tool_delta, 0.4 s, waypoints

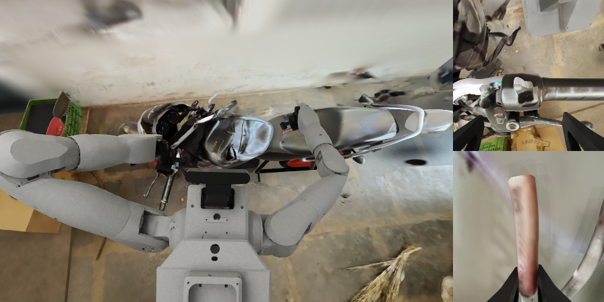R 455 1378 652, 5 100 -7, -30 8 95, 16. L -245 1062 303, 5 99 -10, -17 -9 -98, 69. Camera 2316, 1 94 34, 100 -1 0

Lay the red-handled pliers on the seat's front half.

R501505499498500499484 L500500500500500500501
